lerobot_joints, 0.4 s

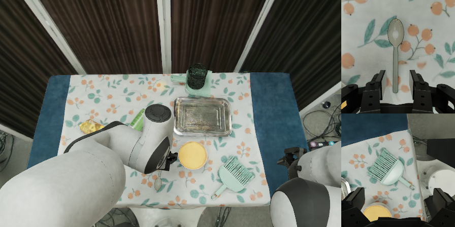R joints -1 -42 0 -153 1 112 45, 331 -248 315, 1 1 -100, -100 2 -1, 85. L joints -25 5 4 -148 -7 140 118, 364 100 78, -22 0 -98, -4 100 1, 31. Camera 221 25 911, 39 7 -92, 17 -98 -1
{"right_j1.pos": -0.6, "right_j2.pos": -41.5, "right_j3.pos": 0.3, "right_j4.pos": -152.6, "right_j5.pos": 1.1, "right_j6.pos": 111.8, "right_j7.pos": 45.5, "right_grip.pos": 100, "left_j1.pos": -24.6, "left_j2.pos": 4.6, "left_j3.pos": 3.6, "left_j4.pos": -147.6, "left_j5.pos": -6.9, "left_j6.pos": 140.3, "left_j7.pos": 117.6, "left_grip.pos": 36}

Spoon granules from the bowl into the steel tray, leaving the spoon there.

{"right_j1.pos": -0.6, "right_j2.pos": -41.5, "right_j3.pos": 0.3, "right_j4.pos": -152.6, "right_j5.pos": 1.1, "right_j6.pos": 111.8, "right_j7.pos": 45.5, "right_grip.pos": 100, "left_j1.pos": -24.5, "left_j2.pos": 6.5, "left_j3.pos": 3.4, "left_j4.pos": -146.3, "left_j5.pos": -7.9, "left_j6.pos": 140.5, "left_j7.pos": 119.4, "left_grip.pos": 36}
